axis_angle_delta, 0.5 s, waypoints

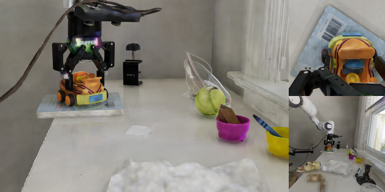R 475 316 52, -3 -1 -100, -96 -27 3, 76. Camera 274 -458 220, 40 89 -23, 91 -41 0

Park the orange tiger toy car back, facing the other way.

position: 0.1 0.2 0.0; rotation: 0.22 -0.92 -0.33 1.6; gripper: 2.5
